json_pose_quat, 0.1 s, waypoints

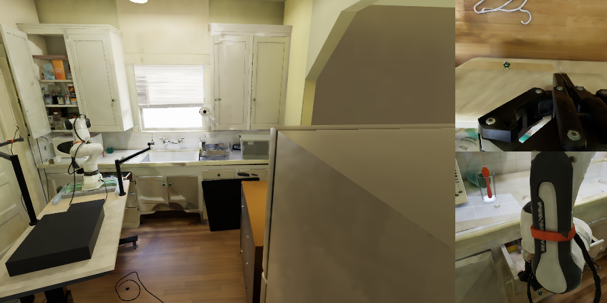R 325 115 50, 1 -1 -100, 26 96 -1, 0. Camera -2189 -565 1070, 90 -33 -30, -35 -94 0
{"arm": {"position": [0.325, 0.115, 0.050], "rotation": [0.006, 0.134, 0.991, -0.007], "gripper": 0.000}}

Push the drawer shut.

{"arm": {"position": [0.395, 0.099, 0.050], "rotation": [0.090, 0.138, 0.986, -0.013], "gripper": 0.001}}
